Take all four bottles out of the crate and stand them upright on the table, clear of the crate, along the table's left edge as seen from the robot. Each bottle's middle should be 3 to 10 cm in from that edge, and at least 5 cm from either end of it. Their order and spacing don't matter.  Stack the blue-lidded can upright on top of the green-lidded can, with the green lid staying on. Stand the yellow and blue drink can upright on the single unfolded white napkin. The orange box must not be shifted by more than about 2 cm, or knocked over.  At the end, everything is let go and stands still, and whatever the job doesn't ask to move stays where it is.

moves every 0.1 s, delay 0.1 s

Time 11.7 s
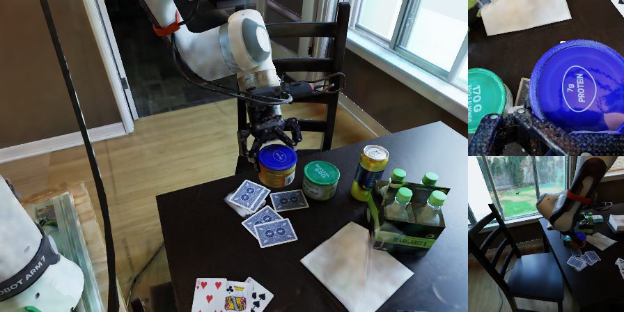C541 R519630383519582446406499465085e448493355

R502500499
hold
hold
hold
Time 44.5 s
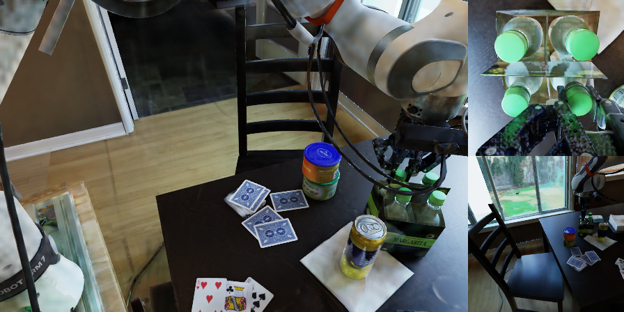C541 R580623367500600500402500520025e476508334

R499497499500500500475
R500497500
R501497500
R501498500
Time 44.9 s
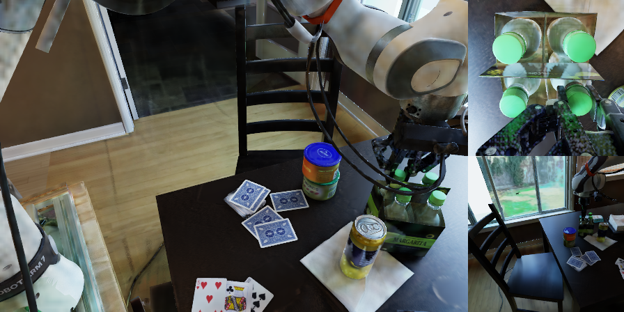C541 R579623366499600500402500519025e475508334

hold
R498492499500500501490
R495484499500500502490
R495474499
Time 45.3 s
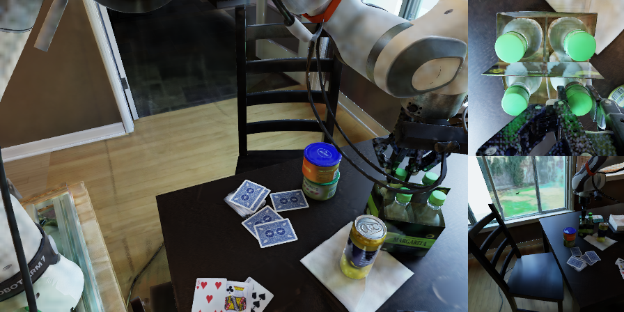C541 R579621366500600500402500520025e475507334

R495466499
R495461499
R495460499
R496461500
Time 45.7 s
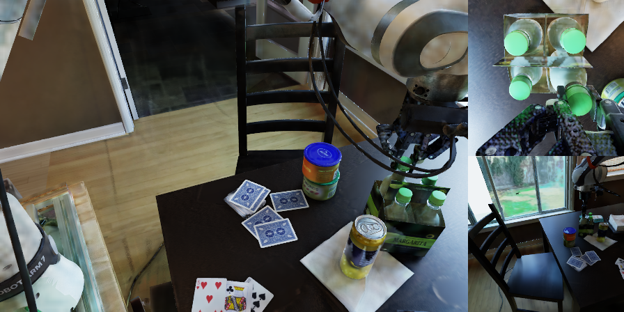C541 R579612366500600500402500520025e472503333

R497462500
R498463500
R499463501
R499462506
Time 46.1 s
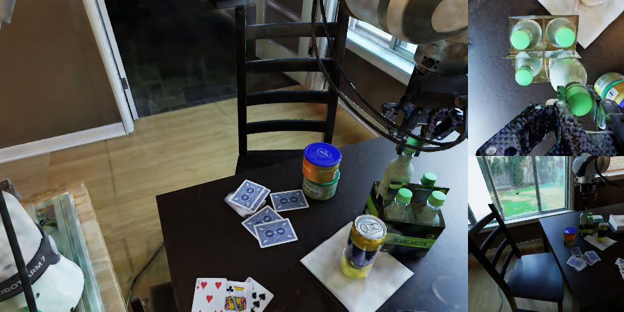C541 R578601366500600500402500520025e469499332

R500461512
R504464517
R508467521500500500490
R508479517
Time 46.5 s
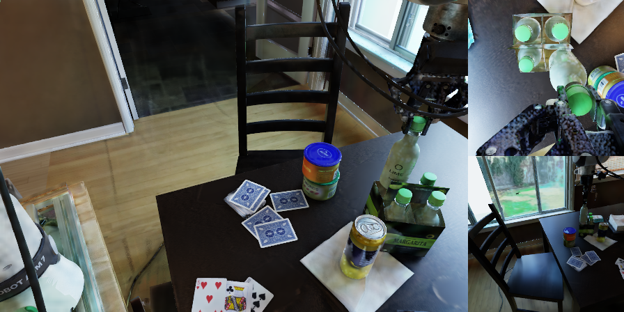C541 R578589367500600500402500519025e467497331

R506490512
R504497507
R503501505
R503501505
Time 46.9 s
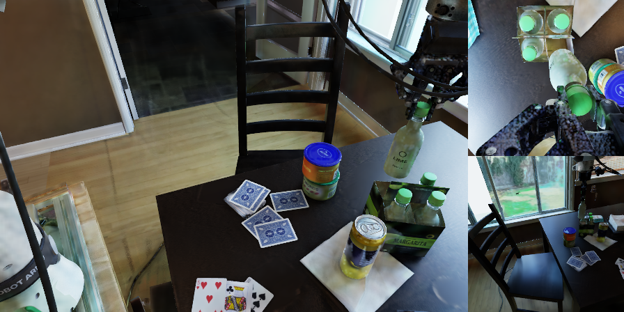C541 R579585370501600500402501519025e467497332

R504501505
R504502505
R504502503
R503502502
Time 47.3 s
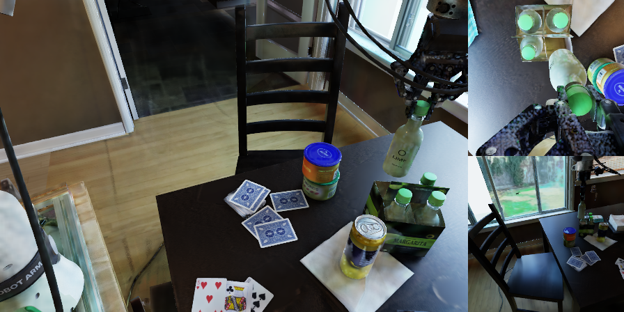C541 R579585371500600500402500519025e467498333

hold
hold
hold
R498499499
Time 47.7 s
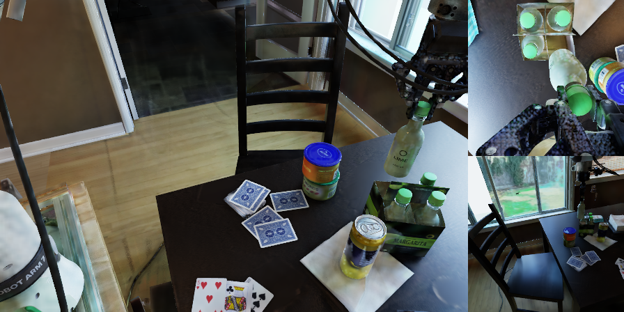C541 R580586371499600500402499519025e468499333

R498499499
R498499499
R498499499
R498499499
R498499499
R498499499
R498499499
R498499499
R498499499
R498499499
R498499499
R498500499
R498500499
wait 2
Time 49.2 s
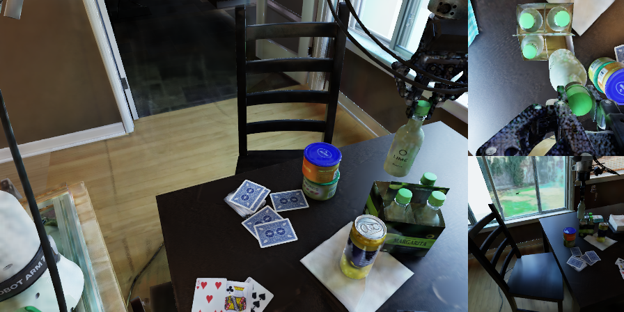C541 R580585371499600500402499519025e468498333

hold
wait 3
R500506511
R499511522
R499518534
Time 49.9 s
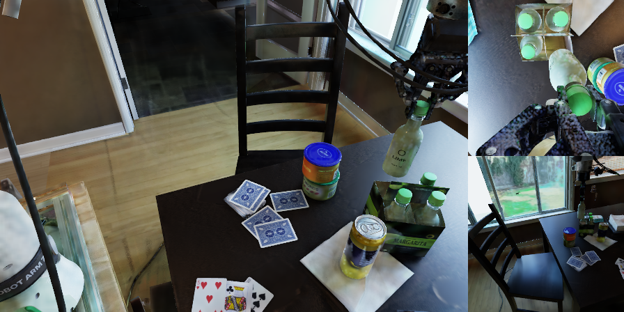C541 R579585371499600500402499519025e468498333

R500523543
R503525542
R506526543
R509526544
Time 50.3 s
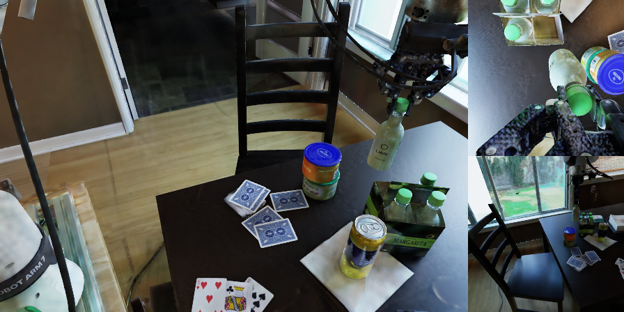C541 R575590382498600500402498519025e468500337

R511526544
R510527545
R509529546500500499490
R508529544
